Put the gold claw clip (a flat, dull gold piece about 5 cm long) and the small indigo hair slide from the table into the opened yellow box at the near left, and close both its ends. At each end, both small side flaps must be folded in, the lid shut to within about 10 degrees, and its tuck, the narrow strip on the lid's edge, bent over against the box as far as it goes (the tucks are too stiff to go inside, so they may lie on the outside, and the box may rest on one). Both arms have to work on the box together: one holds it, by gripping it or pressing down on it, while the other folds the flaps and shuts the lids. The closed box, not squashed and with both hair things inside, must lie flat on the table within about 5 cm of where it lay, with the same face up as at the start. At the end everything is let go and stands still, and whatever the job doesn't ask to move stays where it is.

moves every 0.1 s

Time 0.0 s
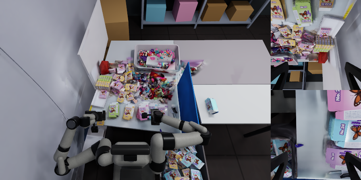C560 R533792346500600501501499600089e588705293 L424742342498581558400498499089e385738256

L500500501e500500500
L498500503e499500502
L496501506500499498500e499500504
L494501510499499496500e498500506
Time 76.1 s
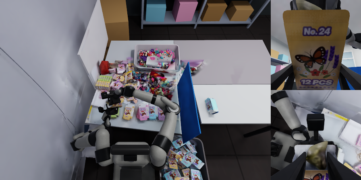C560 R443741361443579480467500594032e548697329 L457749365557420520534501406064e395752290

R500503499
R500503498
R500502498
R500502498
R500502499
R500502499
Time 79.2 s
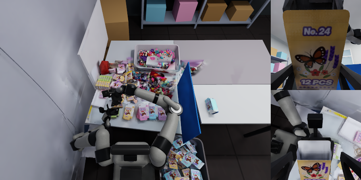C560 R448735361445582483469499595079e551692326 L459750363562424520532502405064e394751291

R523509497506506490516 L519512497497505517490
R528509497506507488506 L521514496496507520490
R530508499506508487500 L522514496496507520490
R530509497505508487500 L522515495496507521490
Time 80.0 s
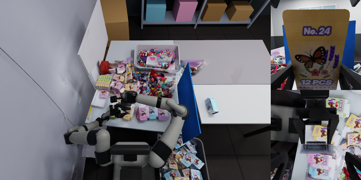C560 R473744358477597499489498599089e555681318 L478764358596473509510502401064e390732297

R532511497500507492500 L522512495497507520490e497481503
R528514499499506497500 L518508496498505515490
R522516499499504501500 L513507498498503512490
R512516500499502502500 L508504498499502506490
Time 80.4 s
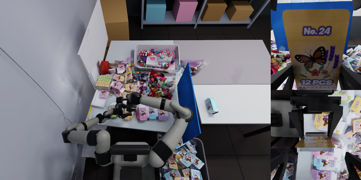C560 R483749358481598499497500600089e560682315 L485768357600493503503500400064e390726298

R504516499 L503501499
R498510500 L502501499
R498507499
R497503500
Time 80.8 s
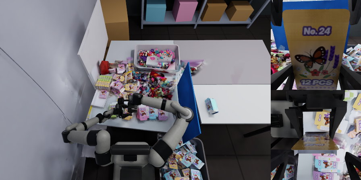C560 R484753357480598499498501600089e561684315 L485768357600494503503501400064e390726299

R497502500
R498502500
R498501500
R498501500
hold
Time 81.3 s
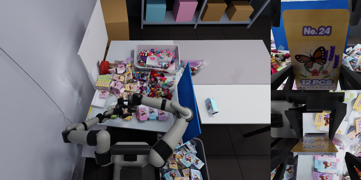C560 R484753357480598499497500600089e561684316 L485768356600494503503501400064e390726299

hold
hold
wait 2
R501505499501501500460
R502509497501501501460
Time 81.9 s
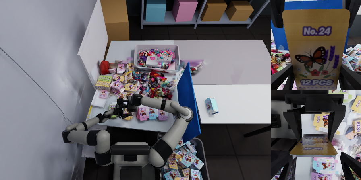C560 R483754357479598501497498600067e561685316 L485768356600494503503500400064e390726299

R502507496499501501462
R503503499499501500478
R502502500499501499478 L499498501
R502503500499501499478 L499498501
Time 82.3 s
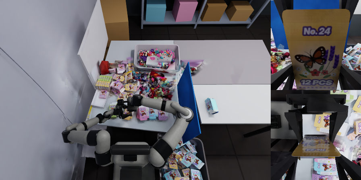C560 R483755357479598501497499600059e562686316 L485769356600495503503500400064e390726299

R501503499 L500498501
R501504499 L500498501
R501507499 L500498501
R501509499 L500498501
R502508499 L500498501
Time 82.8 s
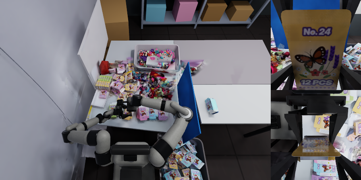C560 R482756357478598501496498600059e562686316 L485769356600495503503500400064e390726299

R503507499 L500497500
R505495499 L500496501
R506483499 L500497501
R501475498 L501497500
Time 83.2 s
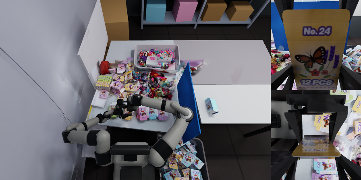C560 R483754357479598501496498600059e562685316 L485768356600493503503500400064e390726299

R496473499 L499503501
R485481498 L498508498499500503490
R477489496 L498512497498500504490
R479498496 L498515496497500504490
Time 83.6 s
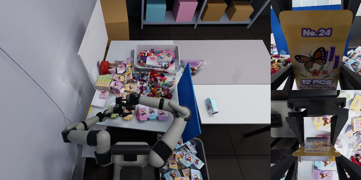C560 R481749357482598501499499600059e558682317 L486763358600491502502504400064e390725299

R482503496499498503490 L499515495497500503490
R494503496499498503490 L501513495497500502490
R504501495499498503490 L503510494497500502490
R512502496499498505490 L503509495
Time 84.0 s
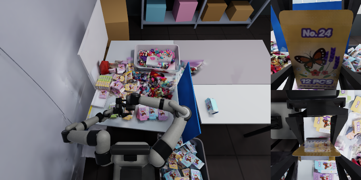C560 R481752357480598501500499600059e559684317 L485766358600494503503503400064e390725299

R516503497499498507490 L501508497
R515506498500499512490 L500504498
R515508499500500515490 L499503498
R513510499499500519490 L499502500
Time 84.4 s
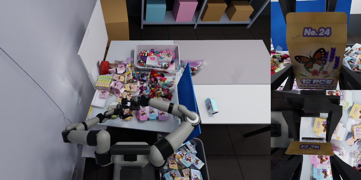C560 R486754357465594501497498600042e570688310 L487767355600495501501501400064e390725299

R511510498498500521495 L497499505
R506510496497501523500 L495499508
R503509497497501524500 L495498508
R499508497497501526500 L496497507
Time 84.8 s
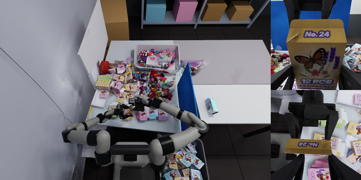C560 R487757358432574501497497600037e582696300 L487768355600495501501500400064e390725299

R497507496497501526500 L497498506
R497507496496500520500 L498498505
R497508496496500514500 L499498504
R498503499498500507500 L503499495
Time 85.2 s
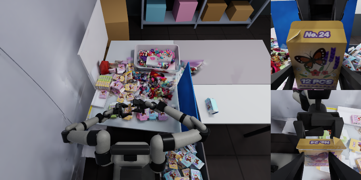C560 R485759357416554499497499600037e586703297 L484768358600495505505500400064e390725298

L504499494501503499490
R510493501499500498500 L504500495
R518486502500500496500 L504499495
R524480503501501494500 L502499497
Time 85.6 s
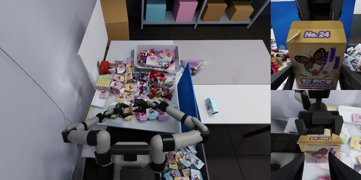C560 R489757356417556498497500600037e587700295 L485768357600495503503501400064e390725299

R524477503501501493500
R515485502500500495500
R507493502
R502499500
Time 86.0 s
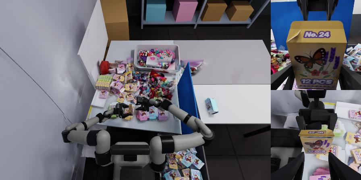C560 R494752357420560499498499600037e587695291 L485767357600494503503501400064e390725299

hold
hold
hold
hold
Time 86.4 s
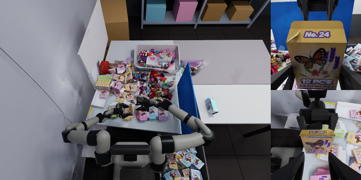C560 R494752357420560498497500600037e587695291 L485767357600494503503501400064e390725299

hold
hold
R494501501500502499473
R487503501500503499473
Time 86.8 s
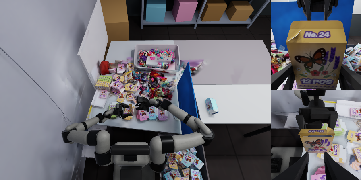C560 R493753357421561499500500600016e587696292 L485767357600494503503501400064e390725299

R483502501501501499486
R483502498501500498500
R486502500501500497500
R486501499501500496500
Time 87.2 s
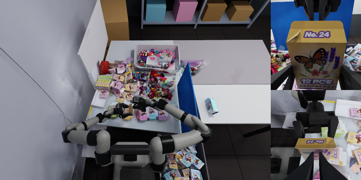C560 R488753357423564500500500600008e585697296 L485767357600494503503501400064e390725299

R487500500501500492500
R488499499501499489500
R487497499501499487500
R489498500501499485500e480485520
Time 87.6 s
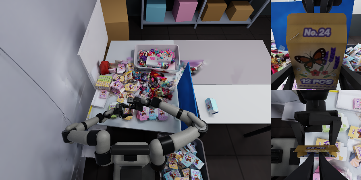C560 R484754357433574500500500600008e582695301 L485767357600494503503501400064e390725299

R489498500501499484500e477484520
R492497503502499483500
R492497502502499485500
R494498501502499487500
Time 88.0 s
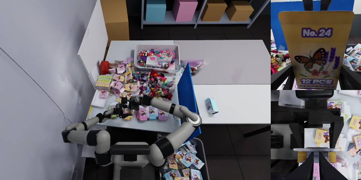C560 R481753357454589500499500600008e572690310 L485767357600494503503501400064e390725299

R497500500501499493500
hold
R501501502
R501502502
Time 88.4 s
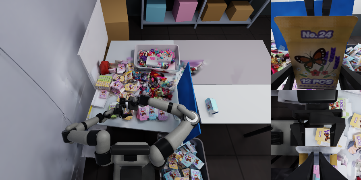C560 R480753356457590500499500600008e570688311 L485768357600494503503501400064e390725299

R501502501
hold
hold
hold
R501498502501501494500
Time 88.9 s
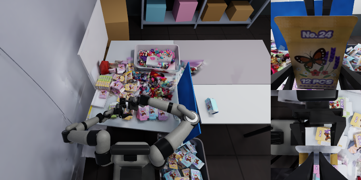C560 R481753356459591499499500600008e569688312 L485768357600494503503501400064e390725299

R503495503501501488500
R500492501501500486500
R499493499500499486500
R499497499500499487500
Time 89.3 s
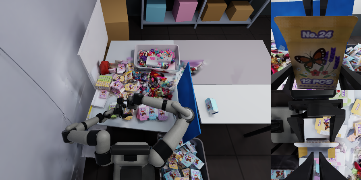C560 R482752357477597500500500600008e561683315 L485768357600494503503501400064e390725299

R499498500501499488500
R499499499500499493500
R498499499
R500499501
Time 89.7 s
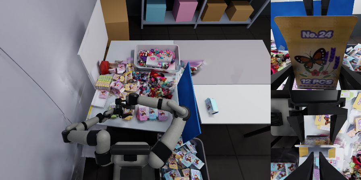C560 R481751357485599500499500600008e556681316 L485768357600494503503501400064e390725299

hold
hold
hold
hold
R500500500500500500534
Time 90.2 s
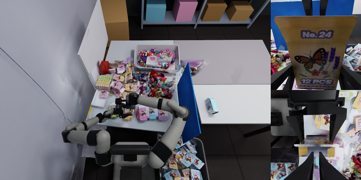C560 R481751357485599500499500600008e556680316 L485768357600494503503501400064e390725299

R500500500500500500534
R500500500500500500521
hold
hold
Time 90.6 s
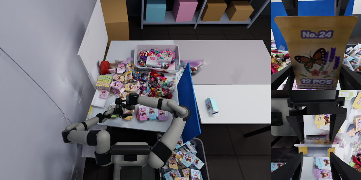C560 R482751357485599500499500600041e556681316 L485768357600494503503501400064e390725299

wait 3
R501501500
R501505500
R500508500
R500510499
R500510500
R500509500
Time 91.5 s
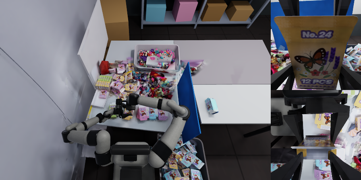C560 R482754357485599500500500600041e556682317 L485768357600494503503501400064e390725299

R500509500
R499506500
R499504500
R499502500
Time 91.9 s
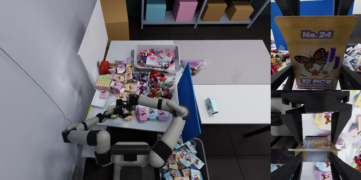C560 R482756357485599499500501600041e557683318 L485768357600494503503501400064e390725299

hold
R499492501
R498482501
R495473500
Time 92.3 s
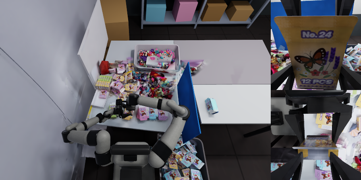C560 R482753356485599499499501600041e556681317 L485768357600494503503501400064e390725299

R492468501
R496480501
R498493500
hold
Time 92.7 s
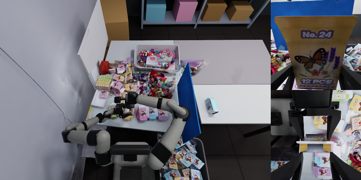C560 R480746357485599501499499600041e555678315 L485768357600494503503501400064e390725299

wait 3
R493499498499500500495
R486499497500500500495
R480500498
R479502500
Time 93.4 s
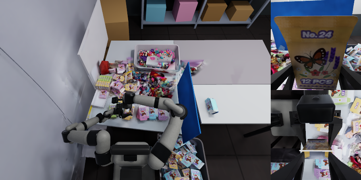C560 R475746357486599500499499600037e551679318 L485768357600494503503501400064e390725299

R488509500
R495514499e495503503
R506510500e503498496
R514503501
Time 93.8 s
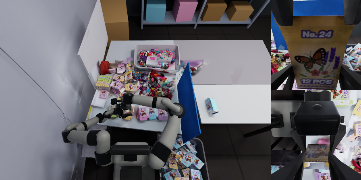C560 R474751356485599499499500600037e549680320 L485768356600495503503501400064e390725299

R517498502
R517500500
R517502501501500503500
R519503501501500506500
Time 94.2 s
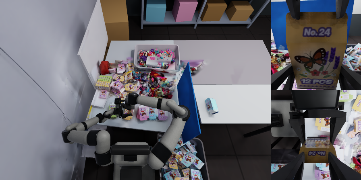C560 R481750356482598500499500600037e557679315 L485768356600495503503501400064e390725299

R520507502500500511500
R519510503501500515500
R516512502501501518500
R513512501500502520500
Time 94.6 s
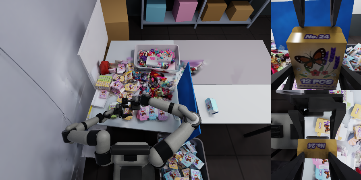C560 R486754357460592499499500600037e571684307 L485768356600495503503501400064e390725299

R507511501500502523500
R503509501500501525500
R500508500500501526500
R498507501500501526500
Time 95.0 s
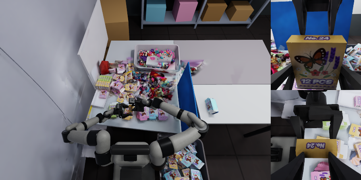C560 R486756357433574499499500600037e581692300 L485768356600495503503501400064e390725299

R497507500500501520500
R498507501500501514500
R498504501501501507500
R499502500
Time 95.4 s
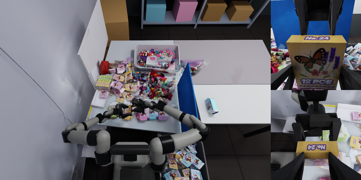C560 R485758357418558499500501600037e584697297 L485769357600495503503500400064e390726299

R508493501501500498500
R516486501501500496500
R521478501501500494500
R520473502502500493500
